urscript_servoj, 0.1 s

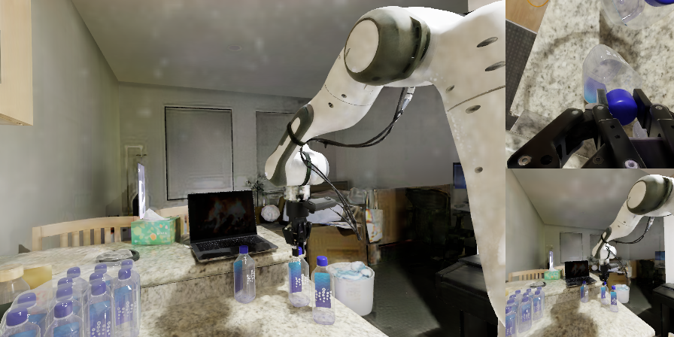R joints -4 11 -23 -119 7 130 -31, 518 -255 170, 0 0 -100, -2 100 0, 31. Camera 41 409 439, 71 -70 1, -70 -71 -3
servoj([-0.0753, 0.1958, -0.3979, -2.0722, 0.1162, 2.2621, -0.5425])
rq_move(166)

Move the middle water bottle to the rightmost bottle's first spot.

servoj([-0.0880, 0.1830, -0.4070, -2.0186, 0.1084, 2.1895, -0.5543])
rq_move(255)
